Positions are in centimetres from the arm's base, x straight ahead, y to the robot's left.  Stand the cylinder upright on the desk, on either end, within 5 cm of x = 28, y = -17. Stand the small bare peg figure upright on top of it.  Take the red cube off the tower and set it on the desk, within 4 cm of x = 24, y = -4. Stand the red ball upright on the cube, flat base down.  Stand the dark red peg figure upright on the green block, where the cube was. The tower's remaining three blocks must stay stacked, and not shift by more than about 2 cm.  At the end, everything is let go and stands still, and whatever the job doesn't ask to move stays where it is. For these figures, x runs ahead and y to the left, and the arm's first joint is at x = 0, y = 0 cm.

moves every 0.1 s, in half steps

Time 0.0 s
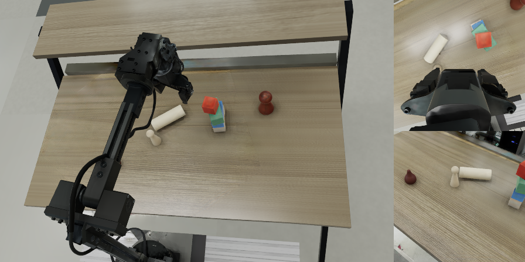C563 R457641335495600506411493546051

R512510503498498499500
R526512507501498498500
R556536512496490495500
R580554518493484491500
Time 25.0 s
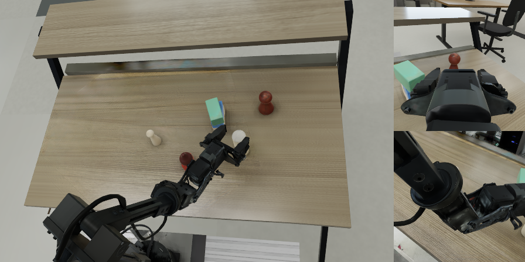C563 R486663322557528577418510557050

R526480546456494515500
R523484544452494518500
R521486543450492521500
R521492543450490526500
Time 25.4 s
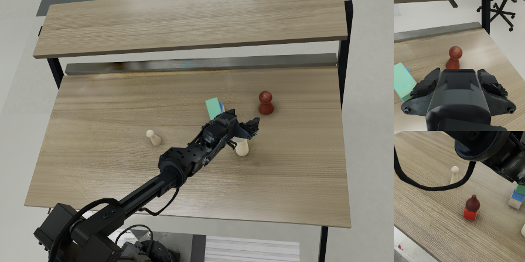C563 R492661329547561563414518547050

R522496546446490528500
R520508545441490532500
R522510546441486532500
R525514548443484533500
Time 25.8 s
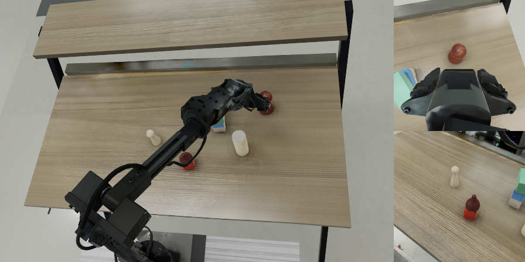C563 R496660337526590535407514535050

R526522550447484534500
R526532553450484533500
R519546546458488531500
R514560539466488526500
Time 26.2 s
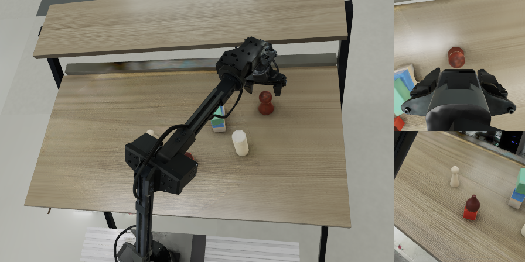C563 R502664345506600505403505524050

R504558521480492518500
R497548512491496511500
R492522502497498505500
R493504503
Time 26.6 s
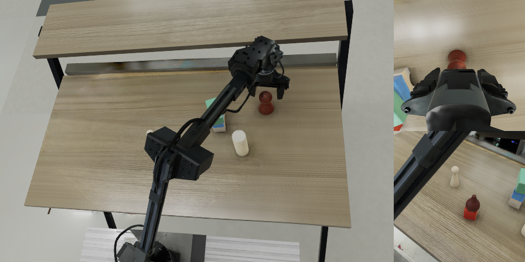C563 R503671347501600498403501523050

R493496503
R492496502
R493498500
R493498503
R496498502
hold
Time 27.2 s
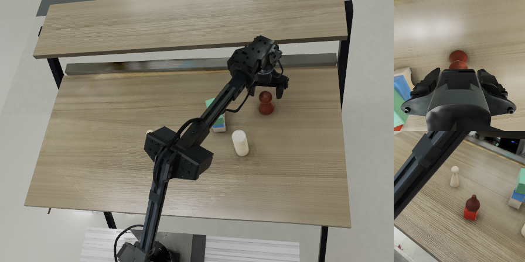C563 R503671347500600499402501522050

hold
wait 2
R504510498
R509518493500502500500
R508534495
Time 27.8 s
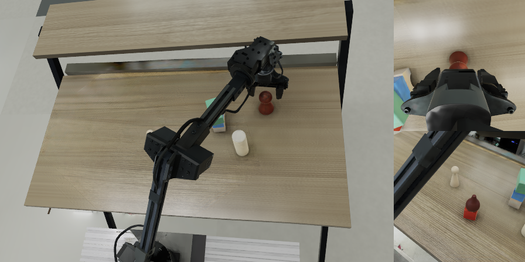C563 R503673348501600500402501521050

R505548496
R502538497
R500530496
R502516497499502502470
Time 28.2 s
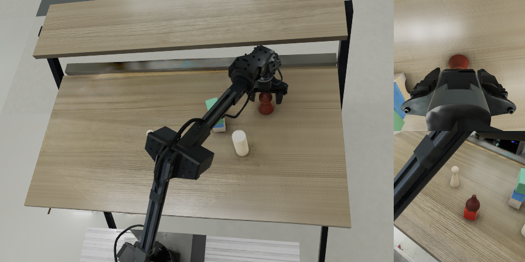C563 R503678348501600500402501521044

R501510498499500502470
R503506499500500500482
R501506498498500499490
R503504499500502500490
R503504499500502500490
R503504499
R501504498
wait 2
R504488505
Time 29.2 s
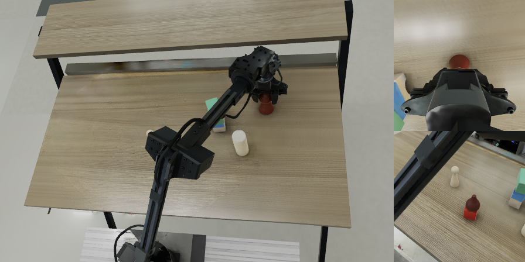C563 R503678348500600500402500521031

R507472509
R490448501497494501490
R474418496500488500490
R443400487501476498490
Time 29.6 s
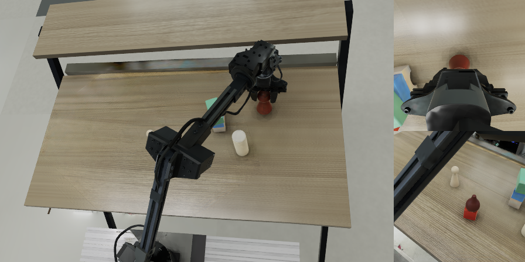C563 R501672346498600497402499518031

R421382480504468493490
R401382478504464493490
R396398479503464495490
R410422474502472497490
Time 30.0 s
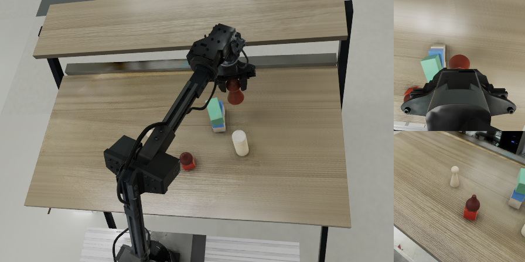C563 R484654344499600500400499497031

R423440473502480497490
R442472477502486497490
R456498480500490496490
R479510488500494496490
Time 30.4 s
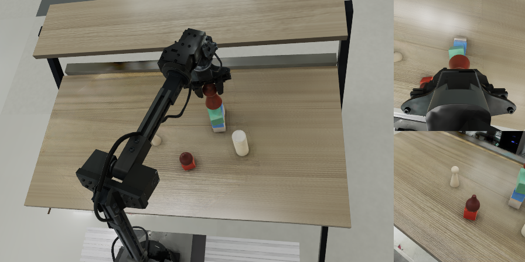C563 R473652340499600499401499487031

R492512493
hold
R503494495
R504490498
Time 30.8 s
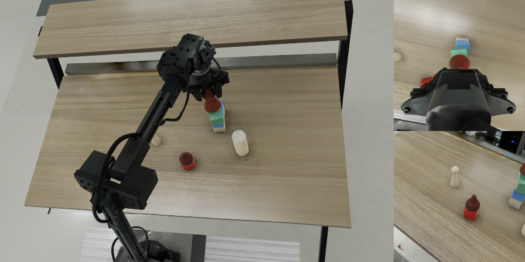C563 R472654340499600499401499487031

R502490497
R502490497
R502490497
R501492498
R499496497
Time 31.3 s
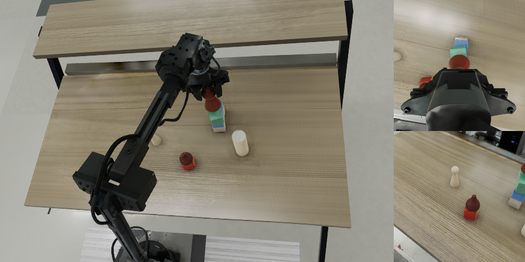C563 R473653339500600500401500487031

hold
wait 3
R502508501497500501490
R502516501
R502522501
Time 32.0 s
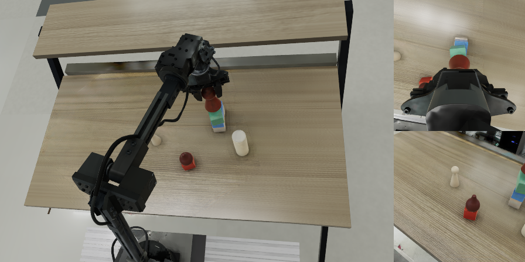C563 R473653339500600500401500487031

R502524501
R503520499
R500516500
R500512500
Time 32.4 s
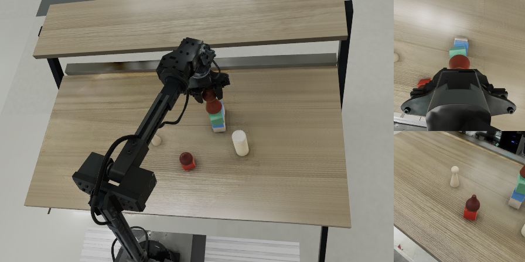C563 R473655339501600500401501487031

R500508500
R501508498497502501520
R500506500497502501520
R503506499497500501515
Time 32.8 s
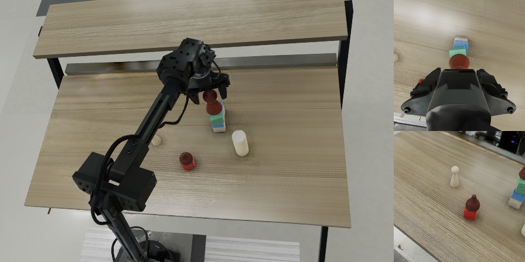C563 R473656339501600500401501487049

R503506499
R500506500
hold
hold
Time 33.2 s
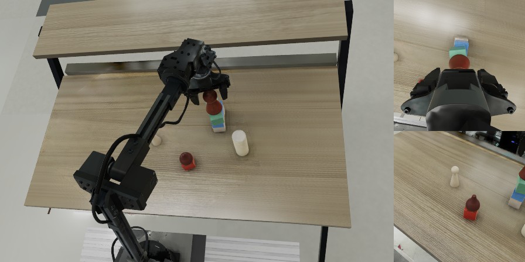C563 R473657339500600499401500486050

hold
R502488504
R504478509
R500454507
R498434503502498501500
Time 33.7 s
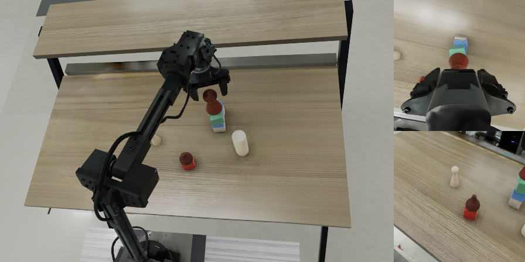C563 R473651340500600497401499487050

R479438499503492499494
R464454494503488499494
R431482487502478501500
R408498482503470499500
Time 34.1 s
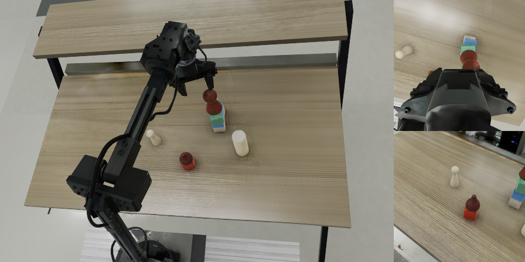C563 R465646339500600497402499479045

R386522476503458499500
R378538474503450499500
R379550472502448501500
R384558472503448502500
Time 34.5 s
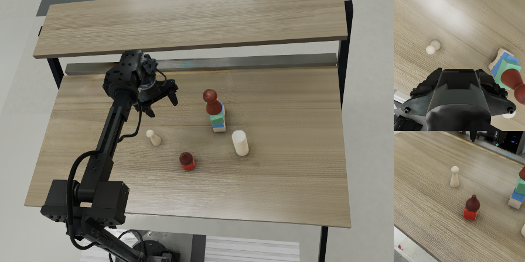C563 R444656334500600498413499450045

R404566477502456501500
R422570481502466501500
R453564488502478501500
R473560491497484501500
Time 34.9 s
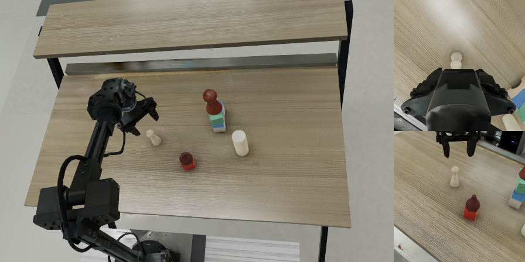C563 R432668331500600501425501434045

R489544496497492501500
R493532496
R497514498
R498506499
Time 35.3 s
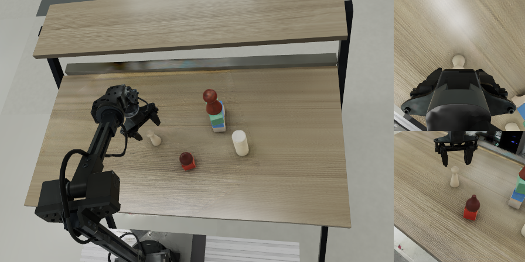C563 R431673331501600499426500433045

R496502500
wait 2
R500510500502500501500
R503518499502502501500
R504530498
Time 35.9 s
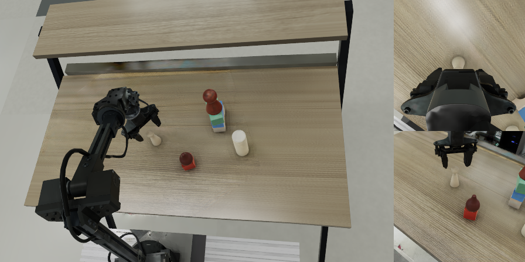C563 R431675331500600501426501432045

R502540497
R501532498
R501522498
R500510500499502502465
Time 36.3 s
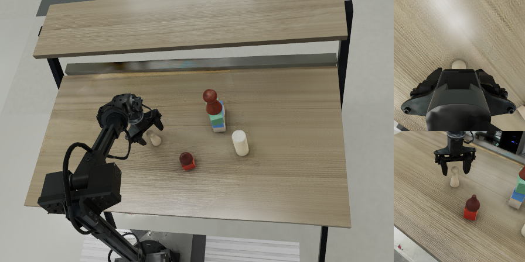C563 R431680331501600500427501432038

R501504498499502502465
R501502498500500500478
R498500499500500500491
R500500500499502502491
R500502500499502502491
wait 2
R500488504
R498474511
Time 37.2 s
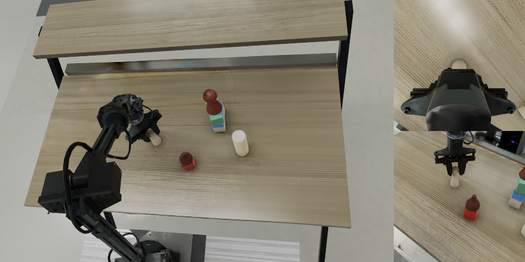C563 R431680331501600499427500432019

R509450505500504500490
R518426501503508499490
R550412495503518499490
R577406493504526500490
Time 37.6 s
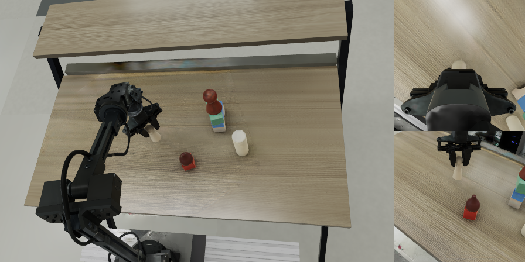C563 R436669330501600496423498437019

R604418486504536500490
R618428482504542500490
R627440476504546500490
R631446472504546500490
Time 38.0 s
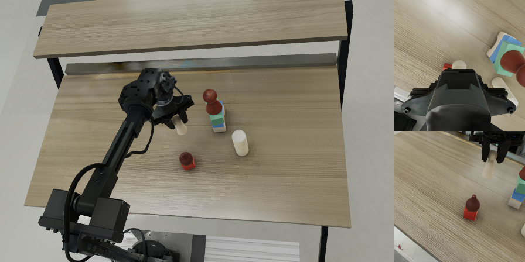C563 R457657327500600497409499458019

R630452466503544499490
R624458465503540499490
R606472471502532501490
R593488477500524500490
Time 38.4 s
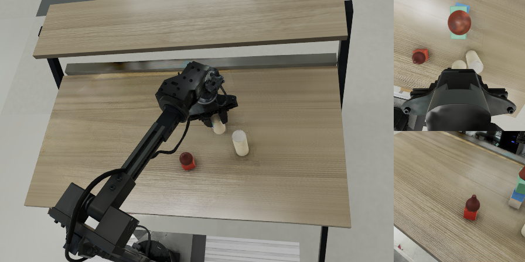C563 R479650322501600499402501479019

R563510484499516502490
R540524487499510502490
R519524495
R507520500
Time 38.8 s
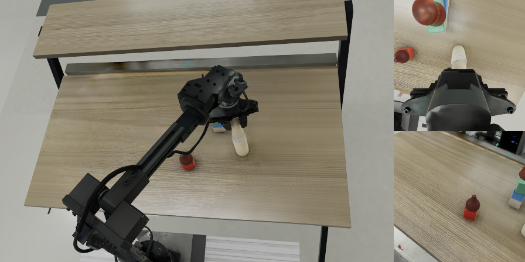C563 R486653320502600499401502484019

R500510500
R500504500
hold
hold
R496510502
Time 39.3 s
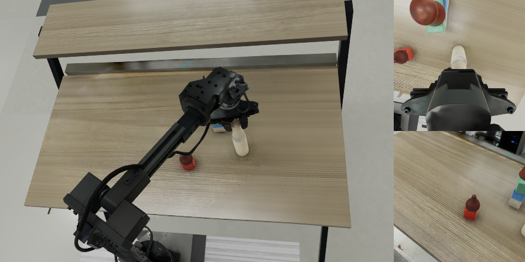C563 R486654320502600499401502484019

R496520502499504502490
R496520502
R496516502
R497510501
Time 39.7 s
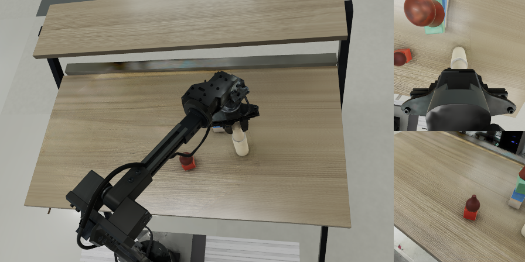C563 R486658320501600498401501484019

hold
R497500501502502501526
R499500502503502499526
R496500502502500501518
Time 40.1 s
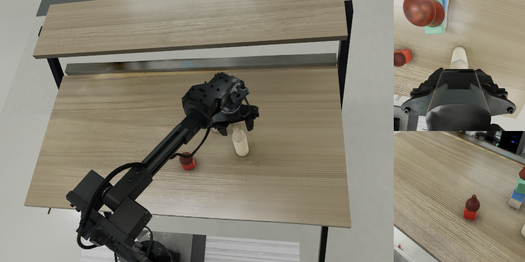C563 R486658320501600499401501484042

hold
hold
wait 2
R502484504500500500507
R507468509500500500507
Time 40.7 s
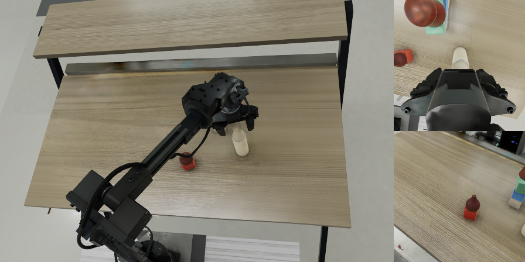C563 R486657321500600499401500485048

R502448504
R501434498
R498448496
R496464495
